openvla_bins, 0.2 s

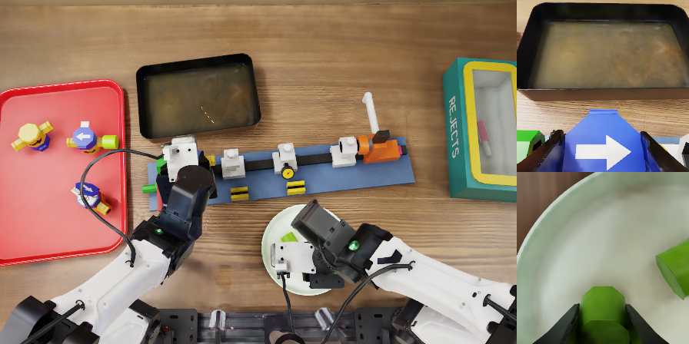R 98 187 863, -26 31 91, -3 -95 32, 28. L -133 -27 851, -7 -64 76, 99 -14 -2, 45. Camera 906, 0 -31 -95

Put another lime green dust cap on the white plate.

128 128 128 128 128 128 51 128 128 128 128 128 128 90
